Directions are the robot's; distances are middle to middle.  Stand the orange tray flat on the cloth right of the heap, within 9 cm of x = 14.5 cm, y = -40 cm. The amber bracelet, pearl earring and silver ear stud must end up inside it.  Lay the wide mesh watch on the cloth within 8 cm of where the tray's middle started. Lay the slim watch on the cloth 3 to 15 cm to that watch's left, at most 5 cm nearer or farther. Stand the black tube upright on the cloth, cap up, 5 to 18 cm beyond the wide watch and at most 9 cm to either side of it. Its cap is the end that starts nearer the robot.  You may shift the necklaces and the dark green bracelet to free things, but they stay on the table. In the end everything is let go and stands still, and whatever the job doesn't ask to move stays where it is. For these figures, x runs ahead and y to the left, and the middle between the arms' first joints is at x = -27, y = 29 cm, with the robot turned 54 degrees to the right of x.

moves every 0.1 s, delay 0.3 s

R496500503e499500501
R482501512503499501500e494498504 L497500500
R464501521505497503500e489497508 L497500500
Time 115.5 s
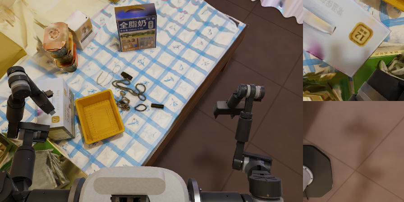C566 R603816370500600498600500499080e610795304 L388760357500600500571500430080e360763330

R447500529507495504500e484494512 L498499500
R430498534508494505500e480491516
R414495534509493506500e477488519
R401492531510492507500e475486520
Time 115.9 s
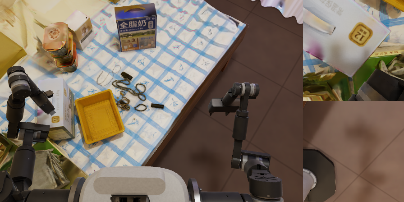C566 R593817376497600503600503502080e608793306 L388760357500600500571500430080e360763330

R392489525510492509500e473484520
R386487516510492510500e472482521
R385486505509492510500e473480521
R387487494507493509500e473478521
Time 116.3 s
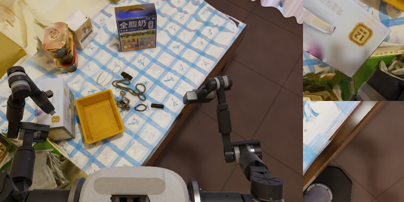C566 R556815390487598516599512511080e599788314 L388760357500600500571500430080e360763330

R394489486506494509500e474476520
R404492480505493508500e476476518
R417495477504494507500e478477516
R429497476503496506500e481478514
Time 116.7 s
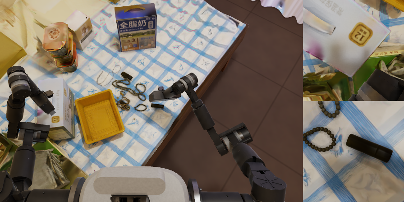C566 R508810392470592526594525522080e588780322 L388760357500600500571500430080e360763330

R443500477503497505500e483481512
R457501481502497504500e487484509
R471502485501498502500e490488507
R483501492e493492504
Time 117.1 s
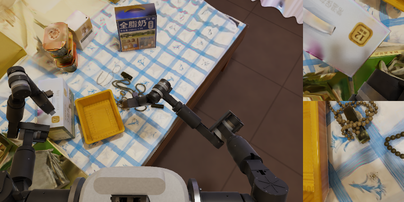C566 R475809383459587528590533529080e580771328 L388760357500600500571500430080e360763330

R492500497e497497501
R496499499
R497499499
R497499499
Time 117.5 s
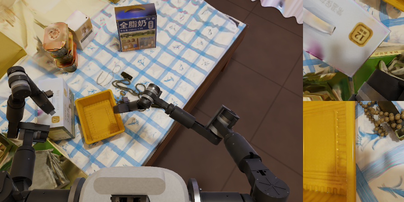C566 R465810378456585528588535531080e577767331 L388760357500600500571500430080e360763330

R498500499
R498500499
hold
hold
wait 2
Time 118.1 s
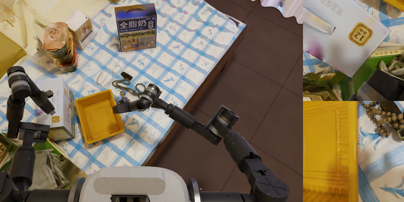C566 R465810378456585528588535531080e576767331 L388760357500600500571500430080e360763330

R497504501500500500491
R495509503500500500491
R495511503500499500488
R495511502500499500490
R495511502500500500487
R494512502500500500490
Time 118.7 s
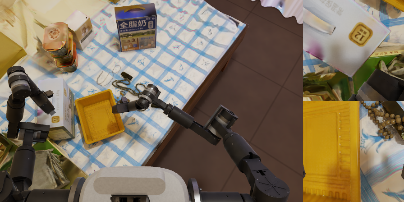C566 R463812379455585528588536531070e575767331 L388760357500600500571500430080e360763330

R494512503500500500489
R494511502500500500492
R495511502500500500492
R495511503500500500494
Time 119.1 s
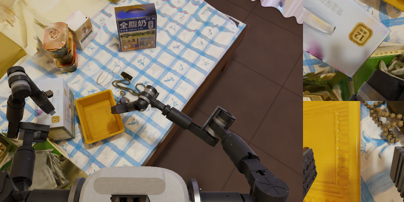C566 R461817381455585528588536532053e573768329 L388760357500600500571500430080e360763330

R494511503500500500494e495496501
R494511502499500500495e495496501
R495510503500500500495
R494510503
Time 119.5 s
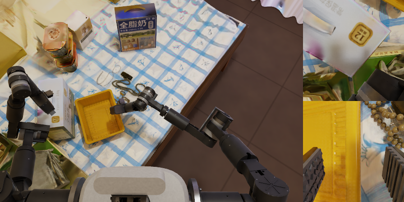C566 R458822382455585528588536532042e570768328 L388760357500600500571500430080e360763330

R494511503500500500495
R494510503500500500495
R496506501
R499502500499500500467
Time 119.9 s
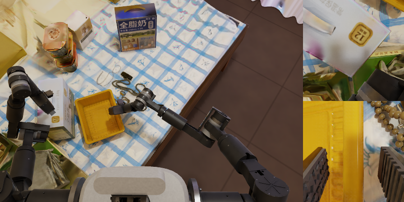C566 R456826383455585529588536532036e568768328 L388760357500600500571500430080e360763330

R500500500500500500467
R500500500500500500485
R500500500500499500488
R500500500500500500488
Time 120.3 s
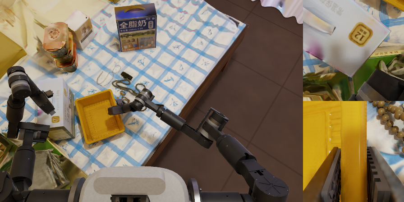C566 R455828384455585528588536532015e566768327 L388760357500600500571500430080e360763330

R500500500500500499488
R500494500
R500488500
R500487500
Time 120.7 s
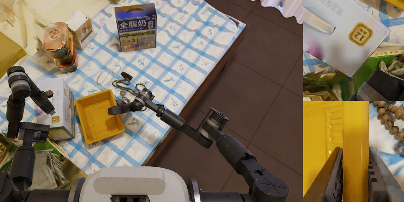C566 R455828384455585528588536532013e566768327 L388760357500600500571500430080e360763330

R500487501
R500486501
R500486501
R500487501e503491508
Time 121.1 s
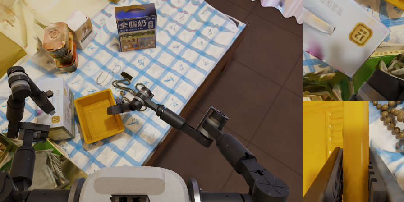C566 R454825383455585528588535532013e566766328 L388760357500600500571500430080e360763330

R500486501e503490508
R501492501
R500498501
hold
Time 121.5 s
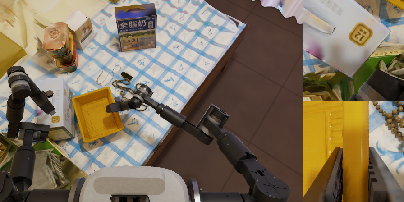C566 R454818383455585528588536532013e566764330 L388760357500600500571500430080e360763330

hold
R528493527499503499490e516495508
R581473574498507497490e545483522
R594464584499509498490e552479524
R551479546501506499490e529488512
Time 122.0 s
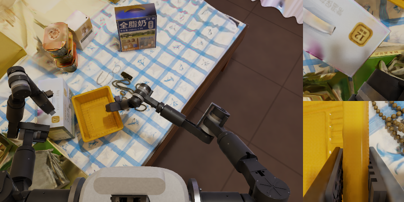C566 R456816385455585528588536532013e568762332 L388760357500600500571500430080e360763330

R514496512
hold
hold
hold
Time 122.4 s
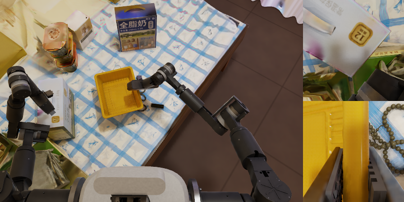C566 R483807409460586531591534523013e582756339 L388760357500600500571500430080e360763330

R512502512500501500490e505500501
R546510543500504501490e518500503
R588518575500509501490e532498504
R624524588500513501490e541496505
R637523580500514501490e543495503
R626519560500513501490e538494502
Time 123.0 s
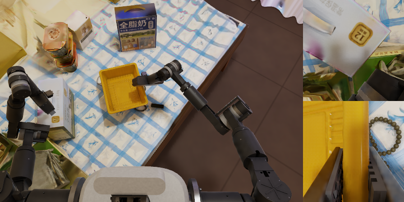C566 R494809420460586532591535522013e587756339 L388760357500600500571500430080e360763330

R584512533500509501490e526496500
R536505512500505500490e512499500
R506501502
hold
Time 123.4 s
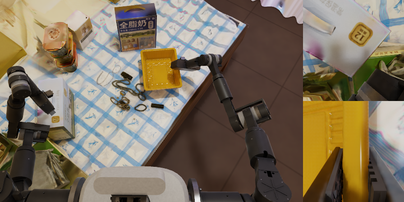C566 R546819449465585539593535506013e602754340 L388760357500600500571500430080e360763330

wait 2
R500505500
R500511500
R500513500
R499513499
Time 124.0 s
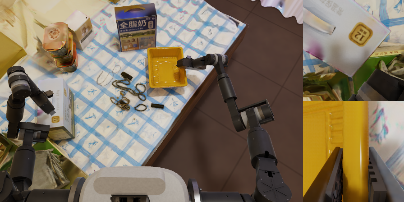C566 R551819451466585540593536504013e604754340 L388760357500600500571500430080e360763330

R499512499
R499511499
R500509500
R500507500
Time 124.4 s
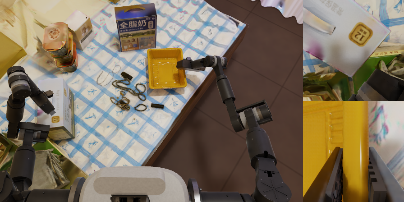C566 R551824451466585541593535504013e602755340 L388760357500600500571500430080e360763330

R500504499500500500518
R500501500500500500518
R500501500500500500509
hold
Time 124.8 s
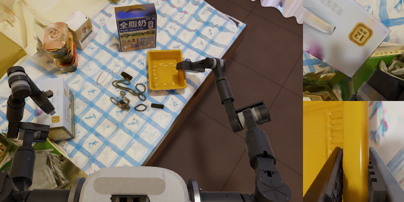C566 R551827451466585540593535504017e601755340 L388760357500600500571500430080e360763330

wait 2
R502496498
R504491495
R506490495
R506491496
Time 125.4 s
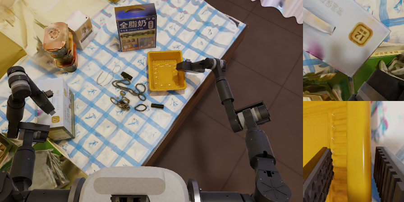C566 R550827451466585540593536504031e602756340 L388760357500600500571500430080e360763330

R505490496
R505489496
R505489497
R504489498
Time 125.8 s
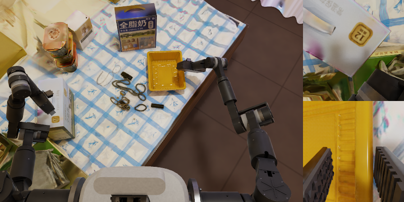C566 R551822449465585541593536504031e606757338 L388760357500600500571500430080e360763330

R503489498500500500507
R502488498500500500507
R503488498500500500505
R503488498
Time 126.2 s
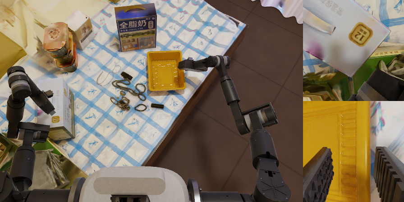C566 R553818447465585540593536504033e609757338 L388760357500600500571500430080e360763330

R502493499
R501498500
hold
hold
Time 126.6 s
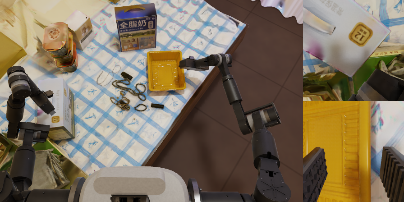C566 R553814446465585540593536504040e611756338 L388760357500600500571500430080e360763330

R481501496500499499500e490500502
R436503484499497496500e464499506
R388499470500494492500e436497508
R364488461504493491500e421492506
R374480459506493493500e426490501
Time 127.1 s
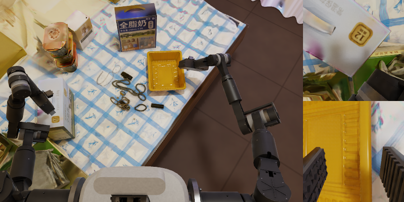C566 R549814445468586540594534503040e608756338 L388760357500600500571500430080e360763330

R415482470505495496500e450492498
R462490486503497499500e479496498
R492498496
hold
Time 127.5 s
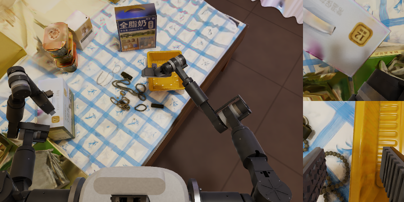C566 R500810431474587542597523512040e582754340 L388760357500600500571500430080e360763330

hold
hold
R493506500502499499500e493502498
R474522497506496497500e478508491
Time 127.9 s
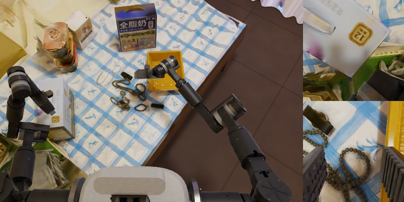C566 R495808429474587543597522514040e576753339 L388760357500600500571500430080e360763330

R451538488511492494500e461514483
R432542476514487493500e450516475
R424538467514484493500e448514472
R431528465512485495500e455509473
R452515472508490498500e472506482
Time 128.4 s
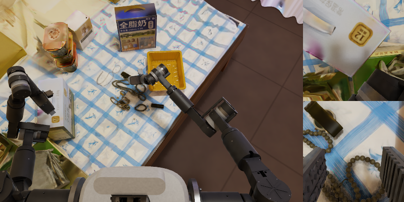C566 R483818428477582553596512524040e567756335 L388760357500600500571500430080e360763330

R479506486502496499500e488502492
R496502496
hold
hold
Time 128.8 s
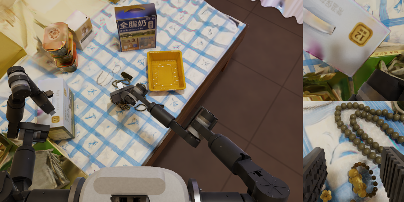C566 R458828417471574561591501542040e551760326 L388760357500600500571500430080e360763330

hold
R500500500500497500480
R501500500500494500480
R504501501500492500494
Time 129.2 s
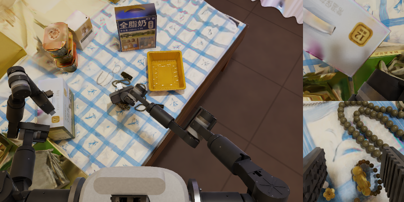C566 R458828417471575560591501542040e551760326 L388760357500600500571500430080e360763330

R505501501500490500500
R506501501500490501500
R506501501500491500500
R505503501500493500500
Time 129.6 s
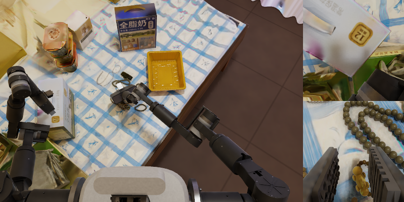C566 R458828417465575557586501552022e554761327 L388760357500600500571500430080e360763330

R503504502500494500500
R503505501
R502505501
R501504500
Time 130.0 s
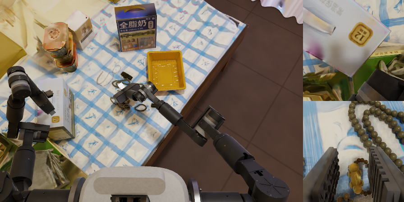C566 R459828417458574552579501562022e560763328 L388760357500600500571500430080e360763330

R500504499
R500504500
R500503500
R500502500
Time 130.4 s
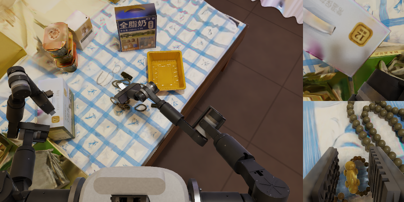C566 R460830417457574551577501564022e560763328 L388760357500600500571500430080e360763330

hold
R500502500
R500502500
R500503499
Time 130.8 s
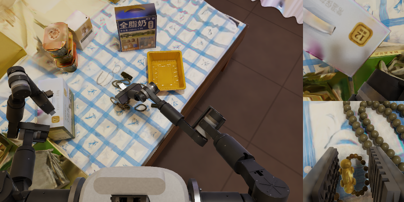C566 R461831417457575551577500564022e560764328 L388760357500600500571500430080e360763330

R499502500
R500503500
R500502500
R500502500
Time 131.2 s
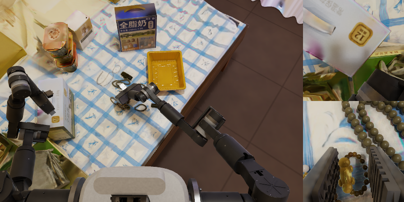C566 R461833417457575551577500564022e560764328 L388760357500600500571500430080e360763330

R500503499
R500502499
R500502500e501497503
Re501496503
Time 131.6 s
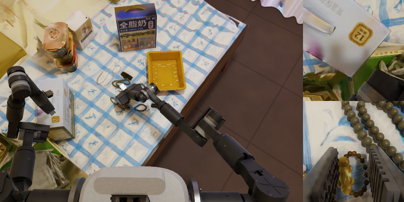C566 R461833418457575551577500564022e560764328 L388760357500600500571500430080e360763330

hold
hold
hold
R499500499
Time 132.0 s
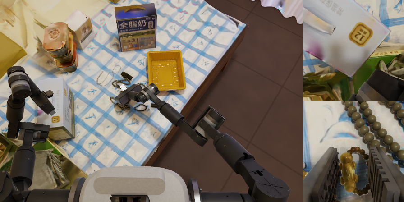C566 R461835417457575551577501564022e560763328 L388760357500600500571500430080e360763330

R498501498
R499501499
hold
hold
hold
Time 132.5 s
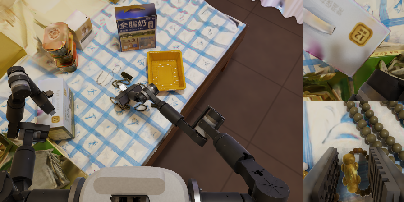C566 R461834417457575551577501564022e560763328 L388760357500600500571500430080e360763330

hold
hold
R500501500
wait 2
R499500500500500500479
R500500500500500500479
R500500500501500500494
hold
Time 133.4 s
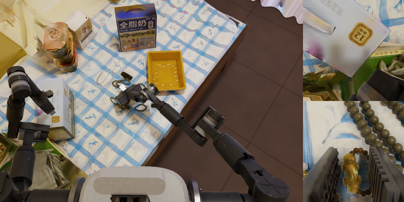C566 R460834417457574551577501564014e559763328 L388760357500600500571500430080e360763330

hold
hold
R500495500
R500490500
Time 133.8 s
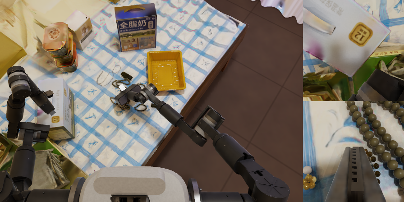C566 R460834417457574552577500564000e559763328 L388760357500600500571500430080e360763330

R500488500
R500488501
R500488501
R500488501
R500493501
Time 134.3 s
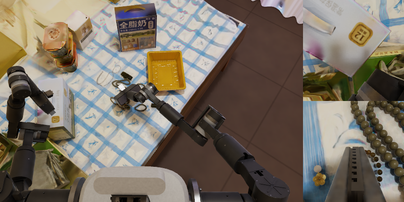C566 R459831416457574551577501564000e560763329 L388760357500600500571500430080e360763330

R500498501
hold
hold
R500499500500500500526
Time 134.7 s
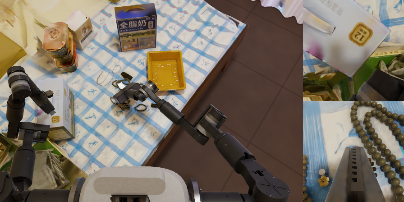C566 R459827416457574551577501564000e561762329 L388760357500600500571500430080e360763330

R500499500500500500526
R500500500500500500514
hold
hold
hold
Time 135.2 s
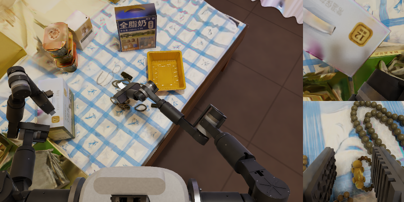C566 R459827416457574551577501564026e561762329 L388760357500600500571500430080e360763330

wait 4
R500502501500500500492
R499504501500500500492
R499505501
R499504501
R499502501
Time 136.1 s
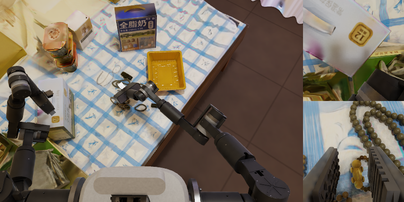C566 R460828417457574551577500564021e561762329 L388760357500600500571500430080e360763330

R499502500
R499503500
R500503500
R500503500
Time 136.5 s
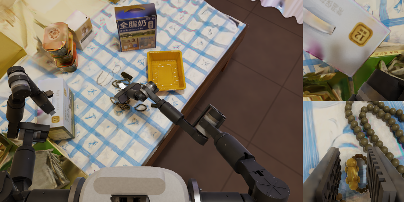C566 R460830417457574551577500564019e560762329 L388760357500600500571500430080e360763330

R500502500
R500502500
R499502500
R499503500
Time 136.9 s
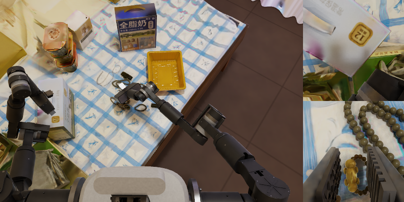C566 R460830418457574552577500564019e560762329 L388760357500600500571500430080e360763330

R500502500
R500502500
R500502500
R500503499
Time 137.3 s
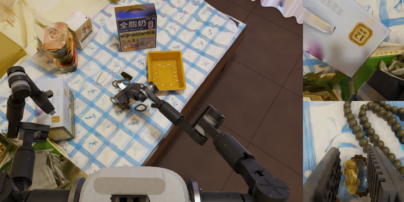C566 R460831418457574552577500564019e559762329 L388760357500600500571500430080e360763330

R499503500
R500502500
R500501499
hold
